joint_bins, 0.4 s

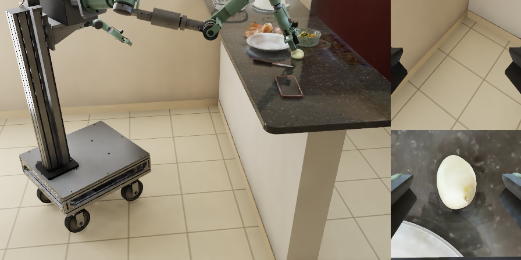R joints 147 -38 -60 -52 -5 102 18, 663 -929 52, 23 -45 -86, -90 -44 -1, 67. L joints 78 99 -93 -82 10 46 -18, 674 441 -321, 73 -2 -69, 0 -100 3, 75. Torso joints 672. Base. Head -48 26. Camera -946 -1964 789, 58 61 -54, 73 -69 0

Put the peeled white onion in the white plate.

122 127 131 143 129 109 129 200 128 128 128 128 128 128 128 255 128 128 128 128 128 128
